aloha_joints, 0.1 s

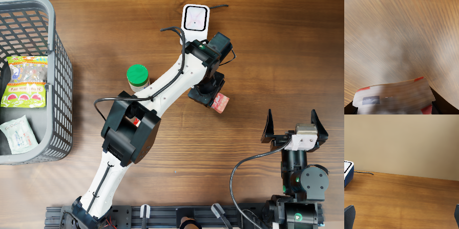R joints -4 0 0 0 0 -9, 244 -272 200, 100 -8 1, -8 -98 17, 101. L joints -39 135 116 -66 15 -97, 343 -90 63, -10 -26 -96, 82 -56 7, 46. Camera 30 29 904, 30 0 -95, -2 -100 -1
[-0.683, 2.360, 2.021, -1.153, 0.254, -1.687, 0.45, -0.077, 0.007, 0.007, 0.004, -0.004, -0.161, 1.00]

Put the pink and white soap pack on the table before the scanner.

[-0.706, 2.398, 2.058, -1.104, 0.292, -1.698, 0.41, -0.077, 0.007, 0.007, 0.004, -0.004, -0.161, 1.00]
